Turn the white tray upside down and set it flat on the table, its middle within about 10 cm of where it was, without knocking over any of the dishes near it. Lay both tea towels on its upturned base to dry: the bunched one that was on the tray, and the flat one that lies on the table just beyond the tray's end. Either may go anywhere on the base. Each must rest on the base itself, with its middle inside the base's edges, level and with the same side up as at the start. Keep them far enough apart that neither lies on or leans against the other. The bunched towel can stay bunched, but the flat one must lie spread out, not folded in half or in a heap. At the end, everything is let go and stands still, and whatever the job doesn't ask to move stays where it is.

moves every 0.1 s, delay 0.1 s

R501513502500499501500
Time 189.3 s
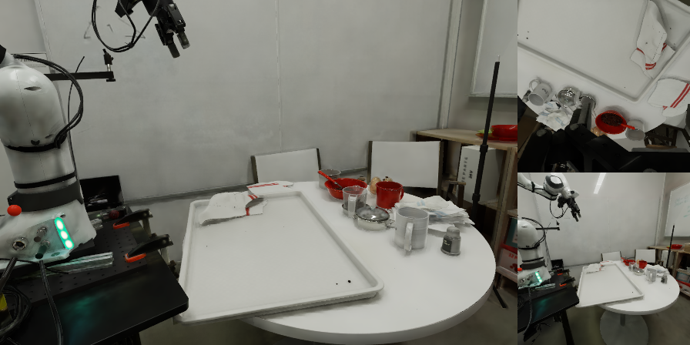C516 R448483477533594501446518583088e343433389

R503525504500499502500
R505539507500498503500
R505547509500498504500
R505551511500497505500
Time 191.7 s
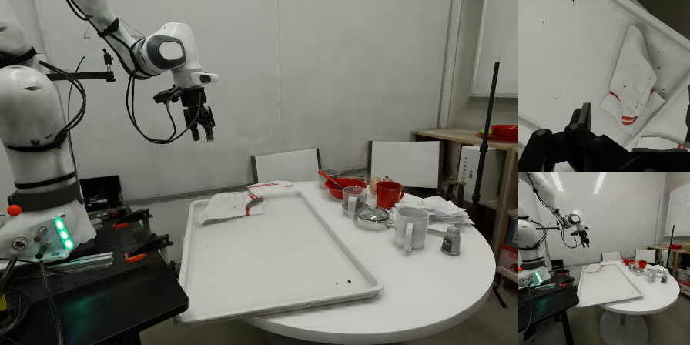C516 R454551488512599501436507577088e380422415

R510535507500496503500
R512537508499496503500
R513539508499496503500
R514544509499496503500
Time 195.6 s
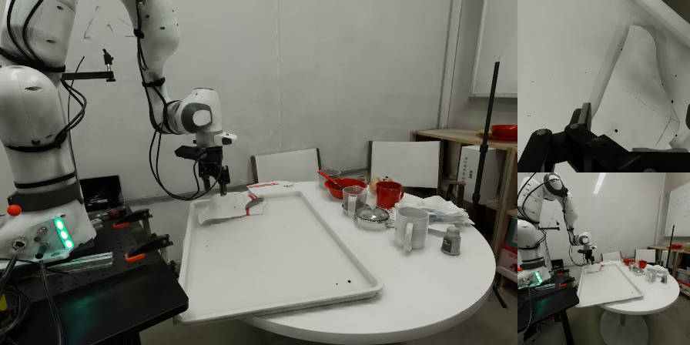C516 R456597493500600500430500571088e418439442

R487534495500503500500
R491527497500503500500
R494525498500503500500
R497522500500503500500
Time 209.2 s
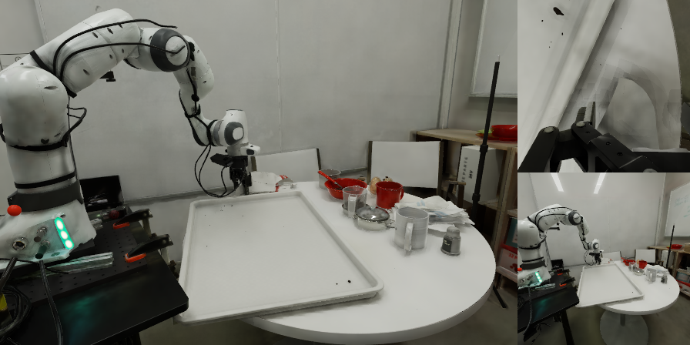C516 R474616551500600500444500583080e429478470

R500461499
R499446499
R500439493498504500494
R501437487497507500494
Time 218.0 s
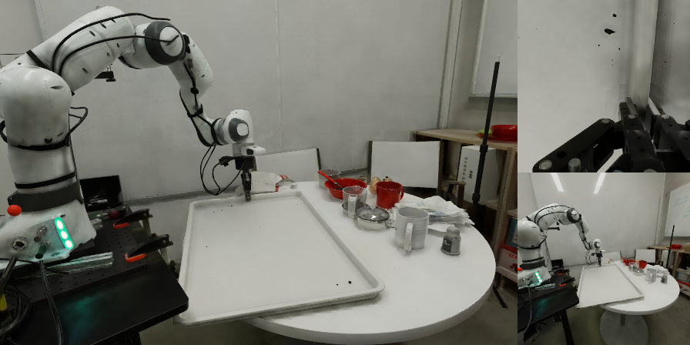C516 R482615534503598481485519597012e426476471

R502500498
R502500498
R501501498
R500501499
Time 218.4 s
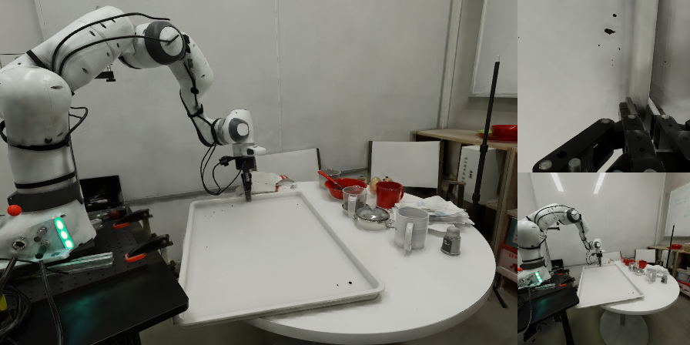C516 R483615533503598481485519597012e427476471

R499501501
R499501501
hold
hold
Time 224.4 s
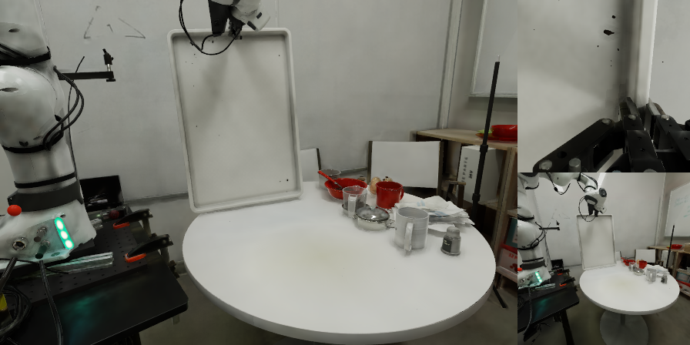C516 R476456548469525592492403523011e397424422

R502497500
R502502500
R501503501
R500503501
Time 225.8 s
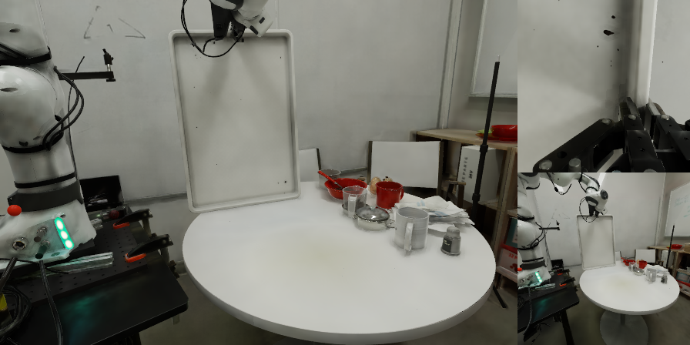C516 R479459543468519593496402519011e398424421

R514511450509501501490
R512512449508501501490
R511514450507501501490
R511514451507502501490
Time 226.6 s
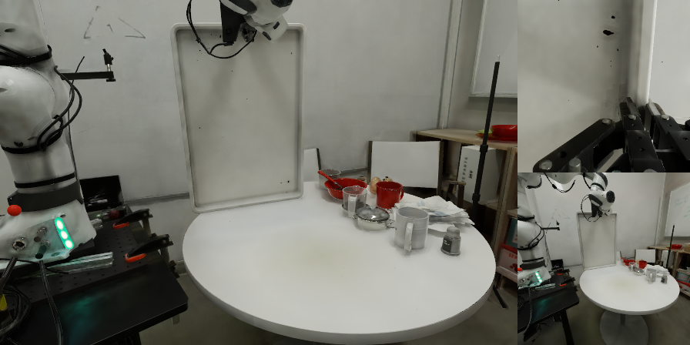C516 R487459517468503595500400503011e400424416

R507515466503501500490
R507514467503501500490
R506514470503500500490
R505513472
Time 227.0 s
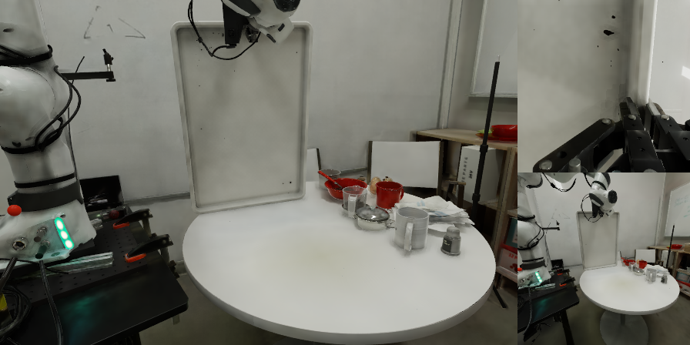C516 R491459507469498595501400499011e401425414

R505513473502499500490
R504512477502499500490
R501512485
R500511488
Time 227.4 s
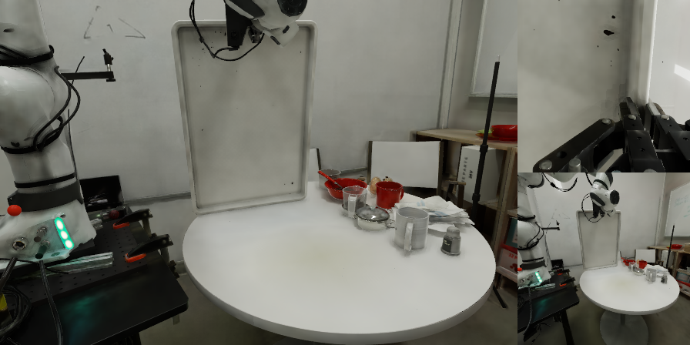C516 R493460500470495595502400496011e403425413

R499511490
R499511489500499500490
R500511488
R500511487
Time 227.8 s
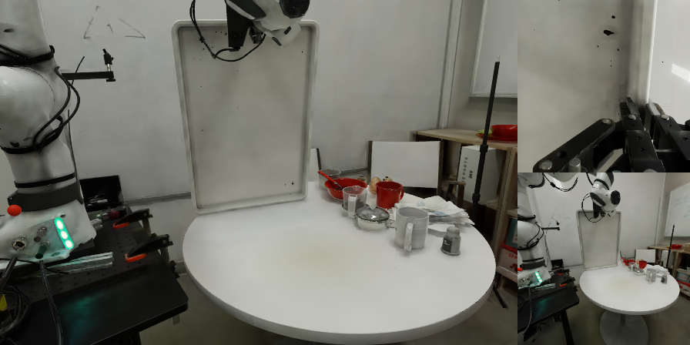C516 R494460498470494595502400495011e403425413

R500511487500499500490
R499510490
R498510493
R497510496
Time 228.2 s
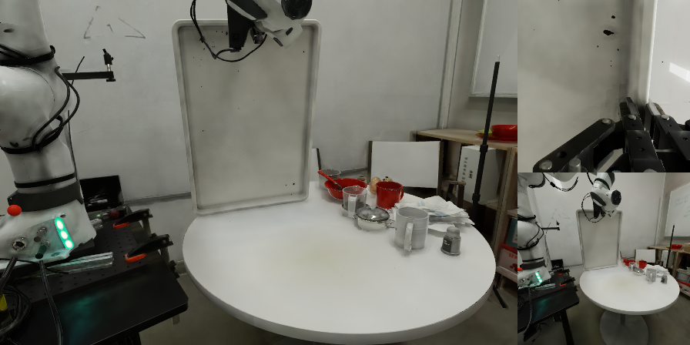C516 R495460495470493595503400494011e404425412

R497510497
R497510498
R497510498
R496510499
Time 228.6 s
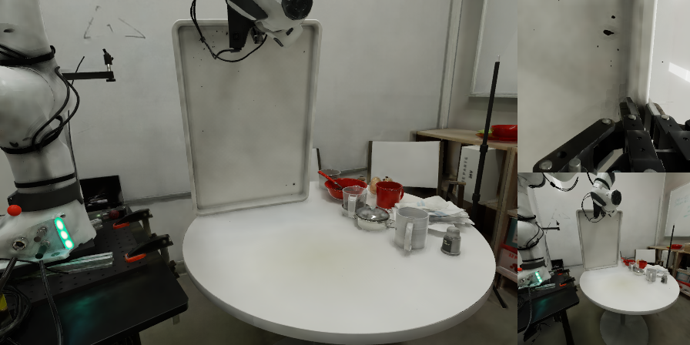C516 R495460494470493595503400493011e404425412

R496509500
R496509501
R496509502
R496509502
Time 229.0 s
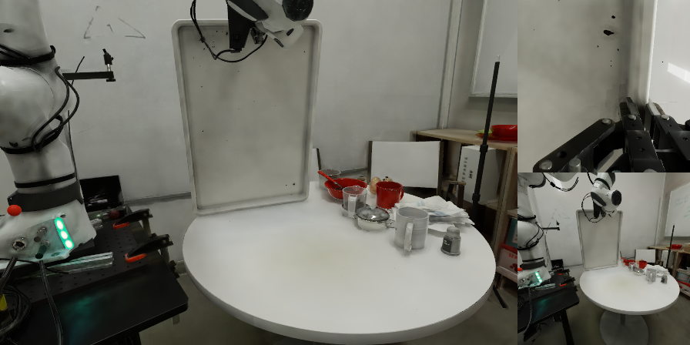C516 R495460493470493595503400493011e404425412

R497509502
R497509502
R497509502
R497507503496499499514
R497505504493499498500
R497501506487499496518
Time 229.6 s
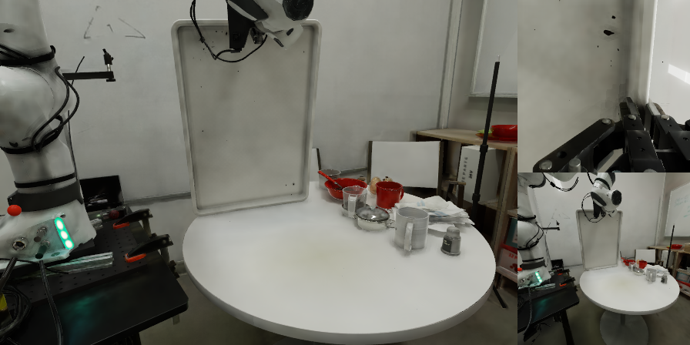C516 R494462494468495595502400495019e404425412

R501493508484501495510
R505486509483503495518
R506482510483505496515
R499487503481506495513
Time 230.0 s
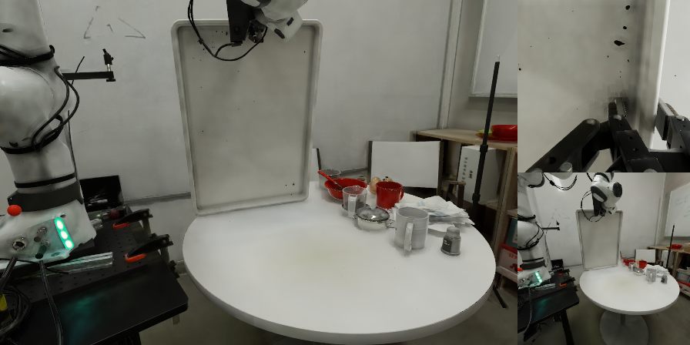C516 R492462494465509593495400508036e402425412

R492494495479507494500
R486499488477509494500
R482500485477510493500
R478501484477510493500
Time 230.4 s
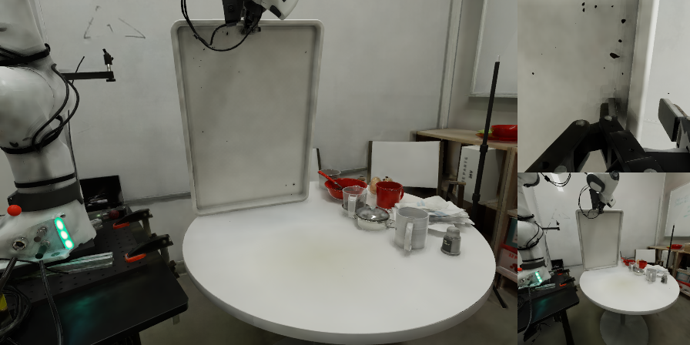C516 R488462491468535588486406532045e393423412

R475503484477510492500
R473505483477510492500
R473506482478511491500
R471506479479511490500
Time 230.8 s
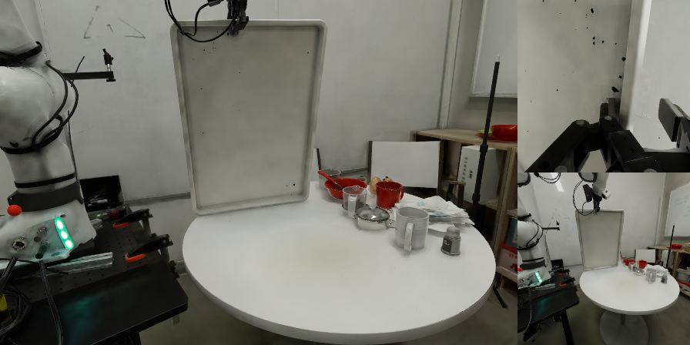C516 R481465486474556579479417552045e382422411

R470505476479511490500
R468506473480511489500
R470505473481510488500
R478503481487510491500
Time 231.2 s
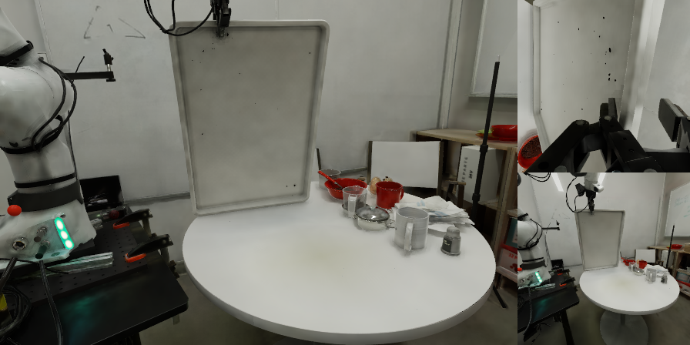C516 R472469478482575563473435570045e367423410

R481502484489509491500
R484502487491509492500
R487502488491509492500
R490501492494508493500
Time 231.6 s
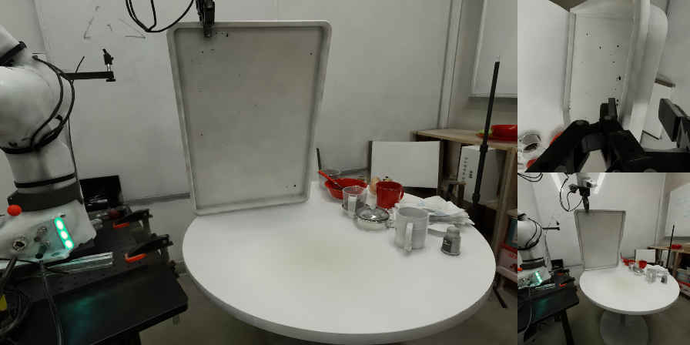C516 R465471470491586550469450581045e355426411

R492499495495508494500
R494499496497507494500
R495498497497507495500
R496497499498507495500
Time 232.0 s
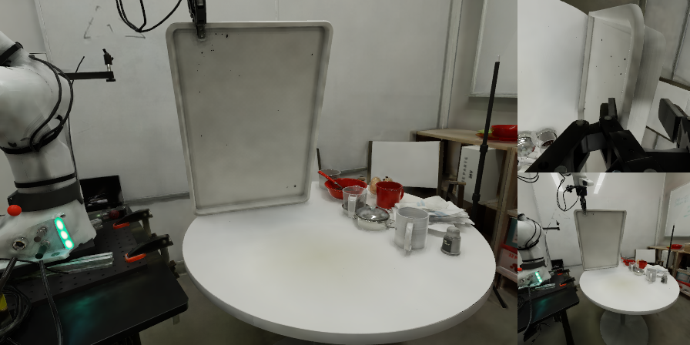C516 R462473467494590544468457584045e350428411

R499498500500507496494
R502499500501507497494
R504500499502506497495
R505499501503506497462
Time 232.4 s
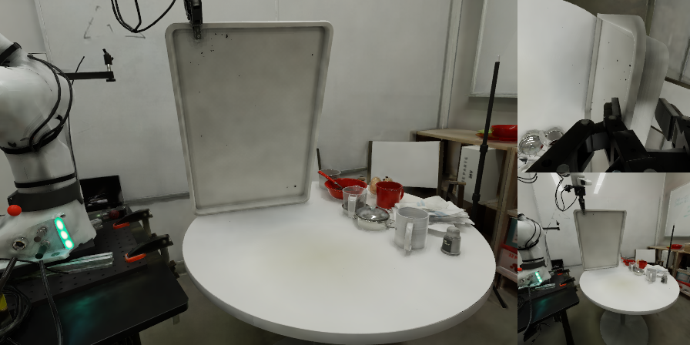C516 R461474465496591541469460586039e348428411

R505497503503506497462
R505496505503505497462
R504495506504505497469
R504495506504505497469
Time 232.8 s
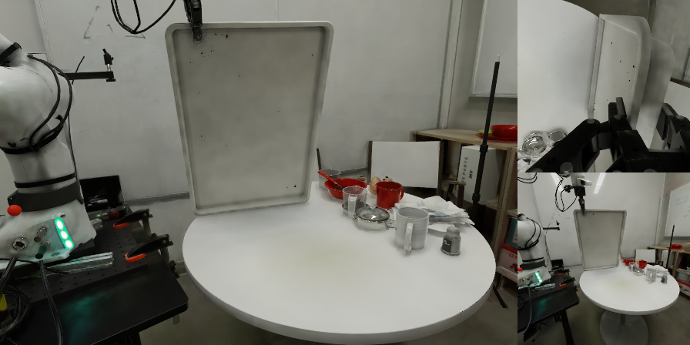C516 R461475464496591541469460586031e347429411

R504495506504505497469
R504495506504504497490
R504495506503503498490
R503495506503502498490
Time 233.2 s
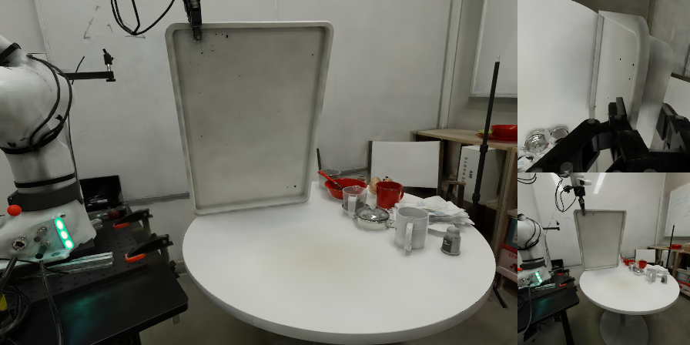C516 R461474465499591542471459587031e346429411

R503495505
R502496504
R501497503
R500497502
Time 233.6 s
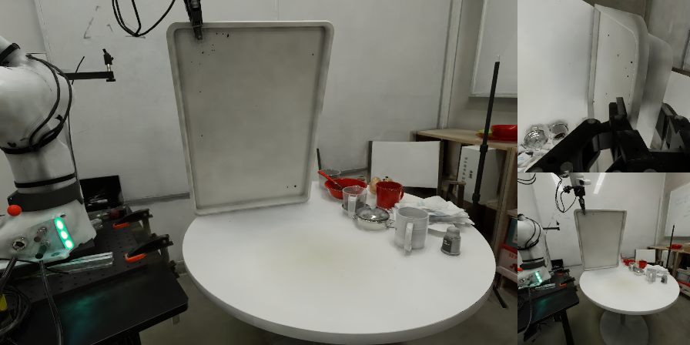C516 R462474465501590544472458586030e345430411

R499498502
R499498501
R499498501
R499498501
R499498501
R503502490502499501490
R506506479503499502490
R510512467506499502490
R513517457507499503490
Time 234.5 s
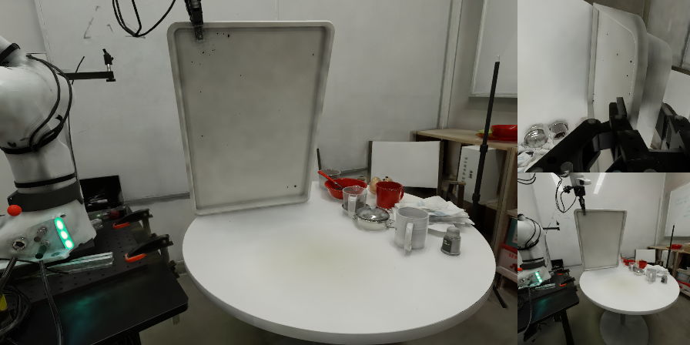C516 R463474463501589546473456586030e346429410

R513521454507498503490
R513524454507498503490
R513527455507498503490
R512529455507498503490
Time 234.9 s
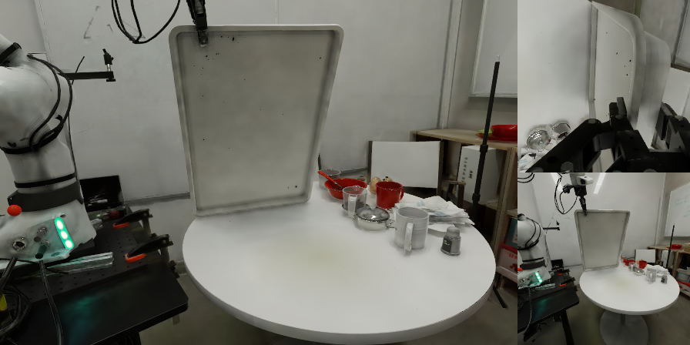C516 R468479450499585553474448582029e349428408

R509524466504498503490
R508526467504498503490
R508528467504497503490
R509532462506497503490
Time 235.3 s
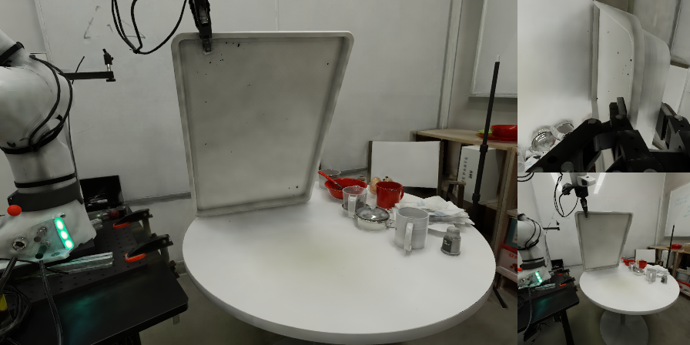C516 R471484440498581558476443579029e353426406

R506528469504497503490
R506531469505497503490
R506532469505496503490
R507535466506496503490
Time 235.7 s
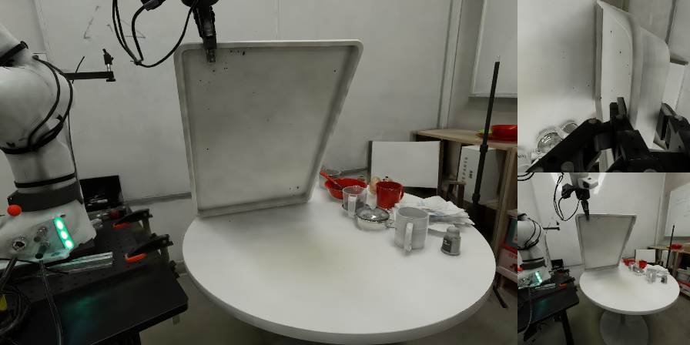C516 R475490430498578563478439576029e359425405

R504530474505496503490
R505532473505495503490
R505533473506495503490
R506536469506495503490
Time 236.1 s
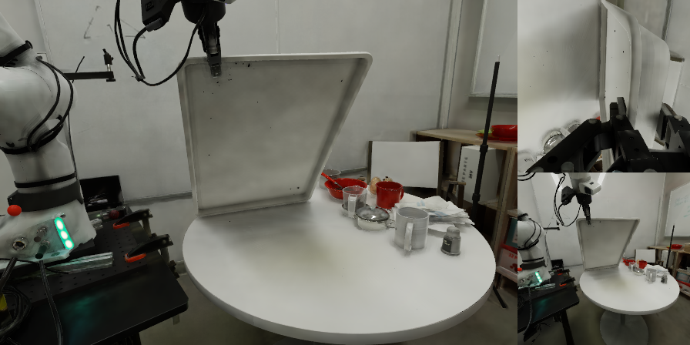C516 R477497422497575566479435573029e365423404

R504529475505495503490
R504531474505495503490
R505532473506495503490
R506536469506495503490
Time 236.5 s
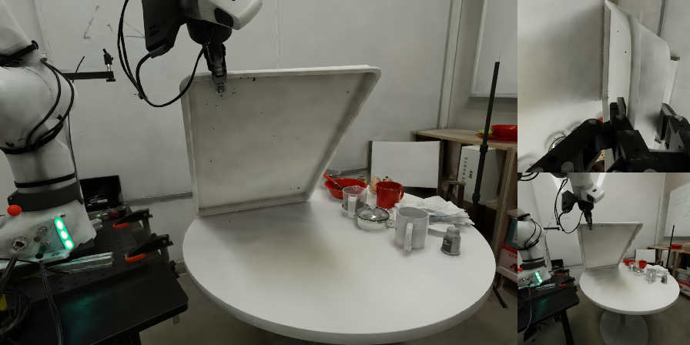C516 R480506414495570571480429568029e376422402

R504530474505495503490
R504533474505495503490
R505536473505495503490
R505540470506495503490
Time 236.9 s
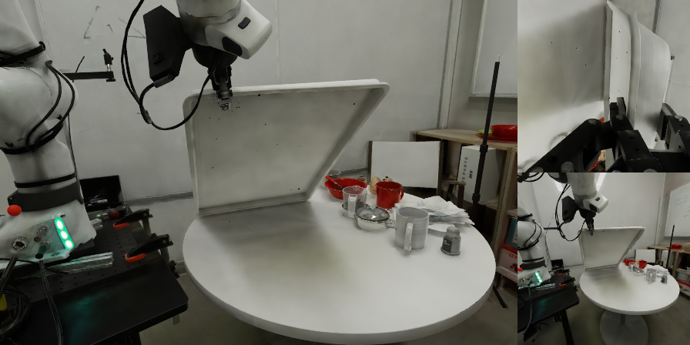C516 R482513407494566575481426564029e385422401

R503533475505496503490
R504536475505496503490
R504538474505496503490
R505541472506496503490
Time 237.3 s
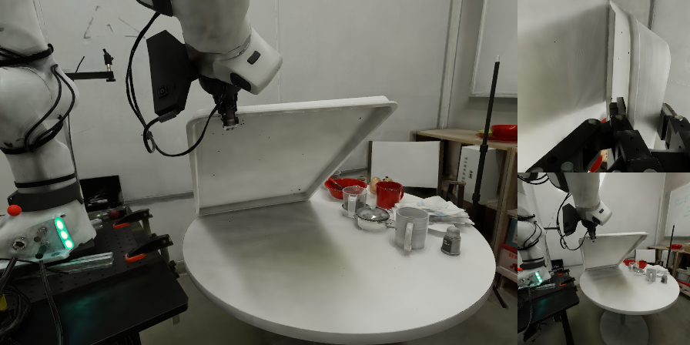C516 R485523400492561579483421559029e399425399

R503534477505496502490
R503537476505496502490
R504539475505496502490
R504542473506496502490
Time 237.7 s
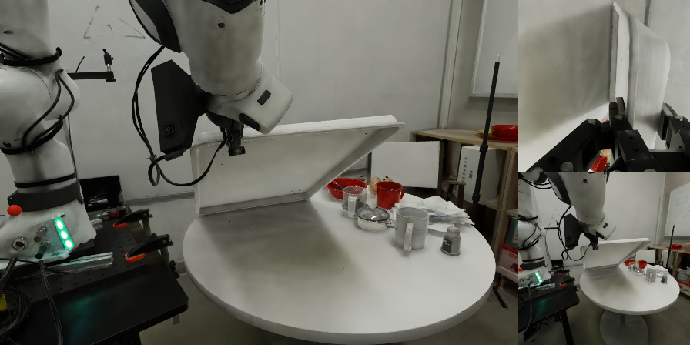C516 R487532394491557582484418555030e412429397

R502534478505496501490
R502537477504496501490
R503540477504496501490
R504544476504496501490
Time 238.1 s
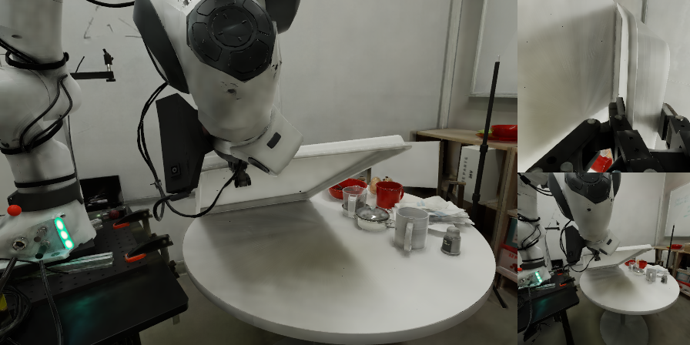C516 R488542388490552585486415551030e423436394

R502537479502496500490
R503541479502496500490
R503544479502496500490
R503548478503496500490
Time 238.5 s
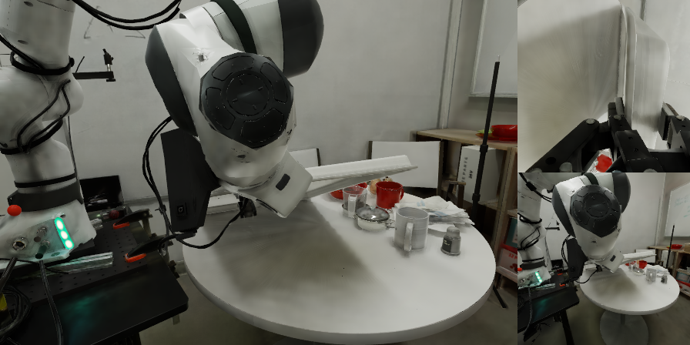C516 R490552384489550586487413548032e432444390

R501540481502497500490
R501543481502497500490
R501545481503497500490
R501549481503497500490
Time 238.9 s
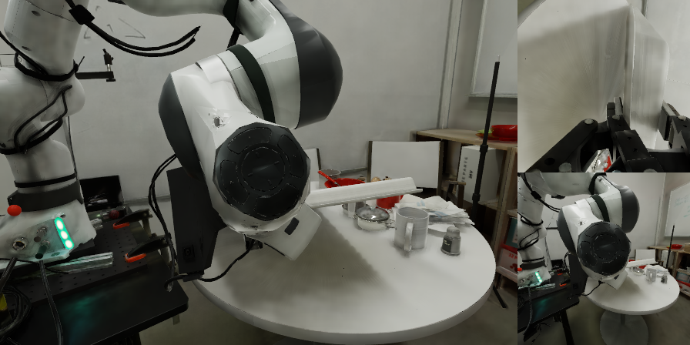C516 R491562380488547587488412546034e439453385

R500540484502497500490
R499543484503497500490
R500545484503497500490
R500549483503497500490
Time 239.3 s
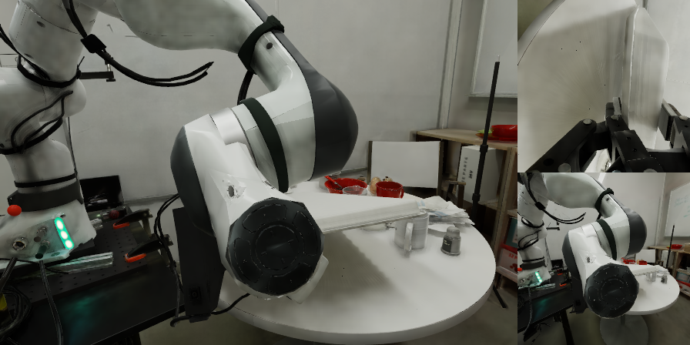C516 R493573376487545589488411543036e444462380

R499541486502497499490
R498544486503497500490
R498546487503498500490
R498550486503498500490
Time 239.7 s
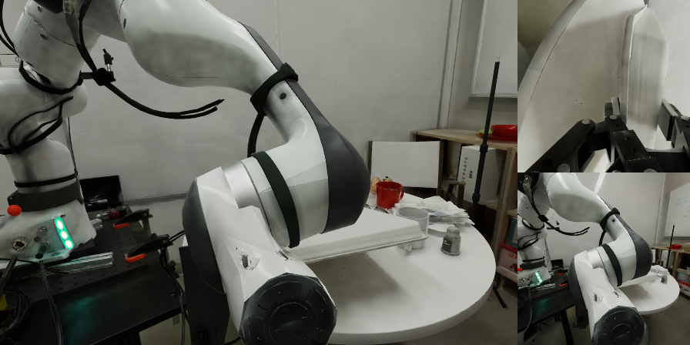C516 R494585374487542590489409541038e448473376

R497541488503498500490
R497543488503498500490
R497543489503498499490
R498543489503498499490
